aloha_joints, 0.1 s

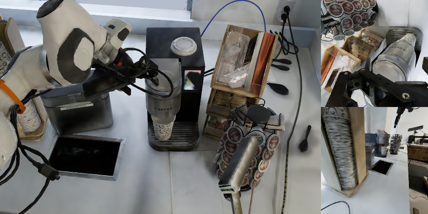R joints -5 -10 -13 -104 -30 115 -13, 542 -284 407, 23 -49 -84, 1 86 -50, 87. Camera -86 -388 1039, 66 6 -75, 9 -100 0
[-0.081, -0.168, -0.220, -1.811, -0.521, 2.014, -0.228, 0.99]

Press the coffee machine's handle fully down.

[-0.083, -0.186, -0.208, -1.832, -0.577, 2.012, -0.201, 1.00]
